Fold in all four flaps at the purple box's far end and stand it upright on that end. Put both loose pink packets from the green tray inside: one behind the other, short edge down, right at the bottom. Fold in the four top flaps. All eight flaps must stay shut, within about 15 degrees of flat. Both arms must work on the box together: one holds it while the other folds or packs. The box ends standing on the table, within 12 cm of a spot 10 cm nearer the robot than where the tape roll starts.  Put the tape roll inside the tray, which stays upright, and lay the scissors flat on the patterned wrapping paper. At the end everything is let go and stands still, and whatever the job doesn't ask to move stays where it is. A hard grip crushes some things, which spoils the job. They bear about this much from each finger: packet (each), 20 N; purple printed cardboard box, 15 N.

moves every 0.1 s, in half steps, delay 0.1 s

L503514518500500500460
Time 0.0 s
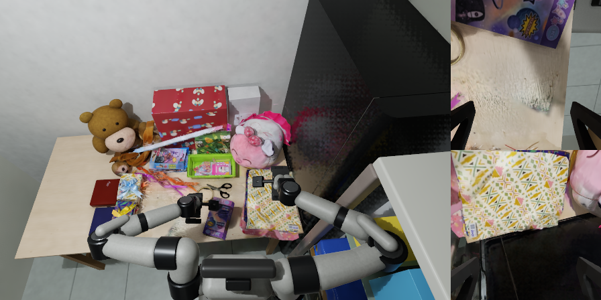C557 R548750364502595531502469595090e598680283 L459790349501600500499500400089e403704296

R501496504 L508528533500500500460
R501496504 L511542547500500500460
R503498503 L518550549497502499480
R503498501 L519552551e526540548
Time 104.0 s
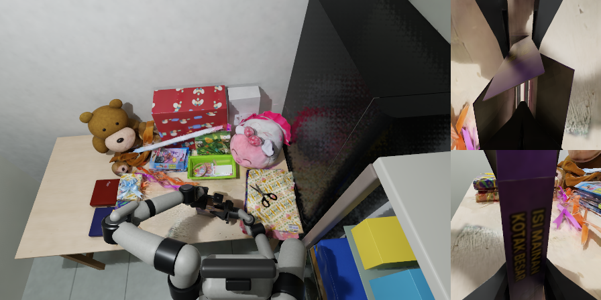C557 R473812362402505519519500598027e549787268 L466799362512599497481500402000e410702307

L501504504
L501502504
L501502504
L501502504
hold
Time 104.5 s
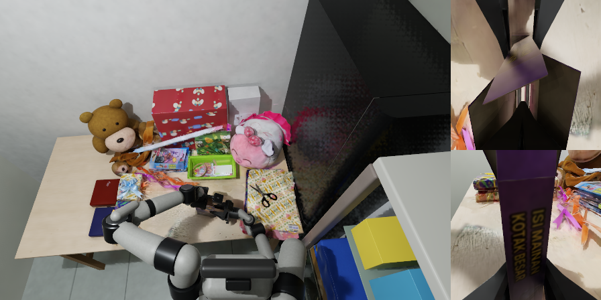C557 R473812362402505519519500598027e549787268 L466799362512599498481500402000e410703307

hold
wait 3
L496482501
L491464503
L484434504
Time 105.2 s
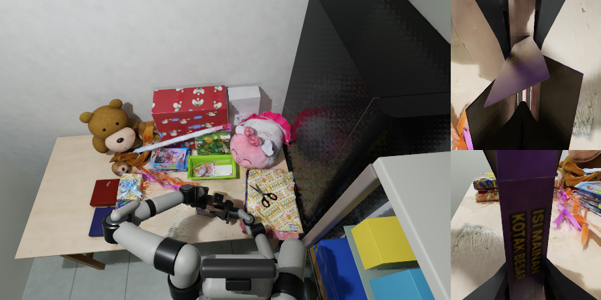C557 R473812362402505519519500598027e549787268 L466799362512599498480500402000e410702307

L477410507
L457418512500498494500
L440438512498498488500
L422474508494494485500
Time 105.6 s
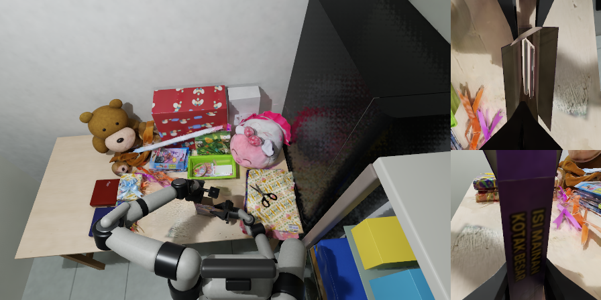C557 R473812362402505519519500598027e549787268 L462784365515599499478502402000e408695300

L416496510494494483500
L437506502493496486500
L466518495493496494500
L493528492
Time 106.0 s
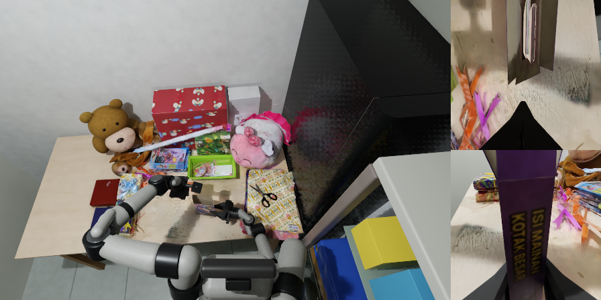C557 R473812362402505519519500598027e549787268 L447783367524597497482502402000e405693294

L520534490
L540534492
L545530490
L551526487
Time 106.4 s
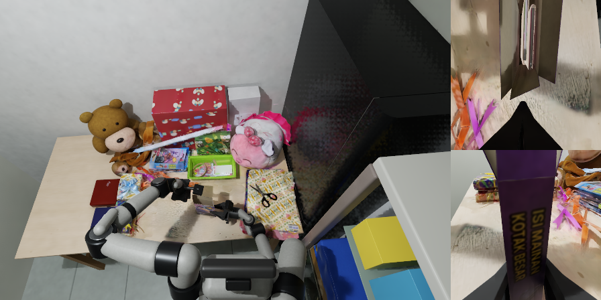C557 R473812362402505519519500598027e549787268 L450789366525597496482501402000e405696296

L541518491
L535512491
L519506495
L507502497
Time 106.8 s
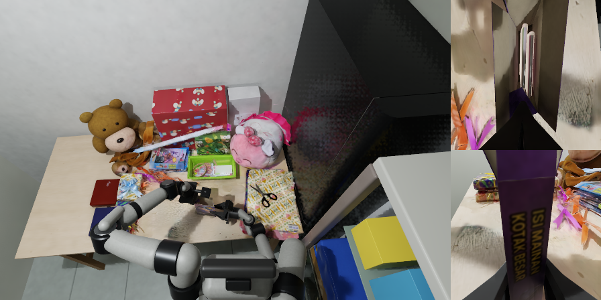C557 R473812362402505519519500598027e549787268 L458792365525597496482500402000e406698299

L525466493
L549430488
L572430486
L569454489
